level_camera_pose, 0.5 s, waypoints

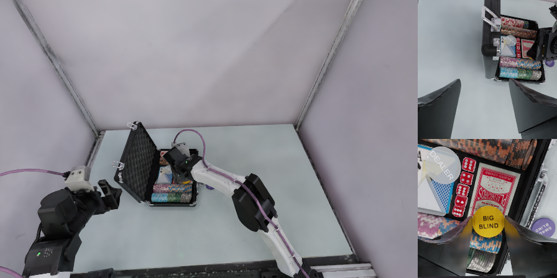R -103 806 481, -15 81 57, 96 -1 27, 47. L -327 623 313, 4 39 92, 98 -20 5, 69. Camera 869, 0 75 66, 100 0 0
R474701370485581557596499527047 L418656328504539592598480505069

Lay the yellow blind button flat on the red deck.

R472700373484577561597500525036 L420657328509541591598479500070
